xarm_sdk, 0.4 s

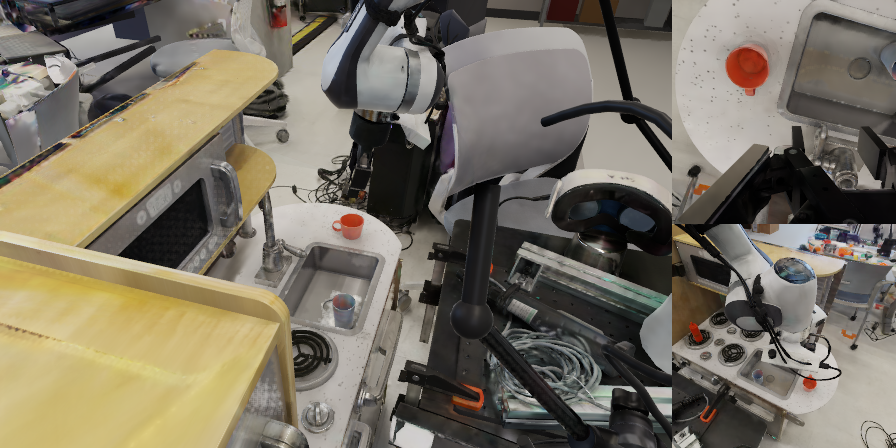R 557 -238 190, 20 0 -98, -29 96 -5, 46. Camera 315 546 698, 27 -76 -59, -94 -34 0
arm.set_servo_cartesian([557.4, -238.5, 189.7, -176.9, 10.9, -162.7])
arm.set_gripper_position(444)

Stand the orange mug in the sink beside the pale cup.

arm.set_servo_cartesian([562.6, -281.2, 148.3, -179.9, 5.1, -165.9])
arm.set_gripper_position(607)
